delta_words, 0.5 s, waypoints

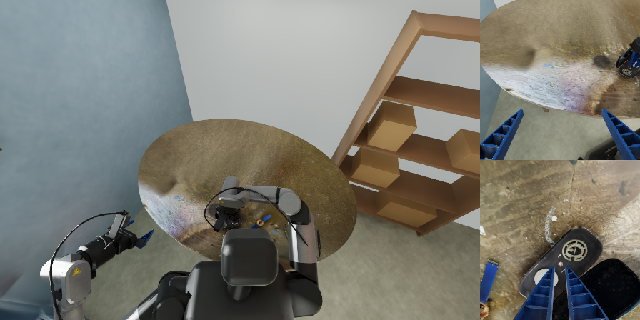R -54 1009 424, -3 100 -6, -88 0 47, 14. L -412 827 321, 32 60 74, 92 -2 -39, 101. Camera 1039, 0 77 64, 100 0 0

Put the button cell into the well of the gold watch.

R left 2 down 16 near 1 tipaway 0 open 1
